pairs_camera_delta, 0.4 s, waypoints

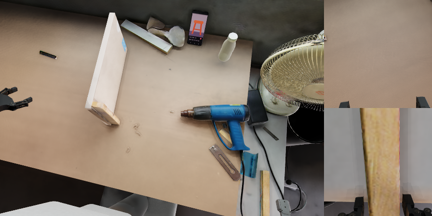R 461 519 901, 6 20 98, 99 13 -9, 44. L -532 -50 767, 45 -47 76, 85 50 -19, 72. Camera 1057, -4 -31 -95

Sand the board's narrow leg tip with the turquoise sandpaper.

R: position x=-3 y=-39 z=-43 rotation rx=+0.2 ry=+0.0 rz=+0.1 grip=-1
